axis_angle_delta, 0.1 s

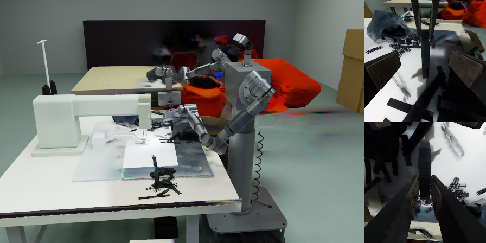R 380 -313 123, -1 0 -100, 99 15 -1, 16. L 371 -239 119, 13 -86 -50, -99 -15 1, 78. Camera 504 1777 839, -9 -93 -34, -99 10 0

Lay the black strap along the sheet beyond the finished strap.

right position: 0.0 0.0 0.0; gripper: 1.3
left position: 0.1 -0.6 -0.2; gripper: 4.1
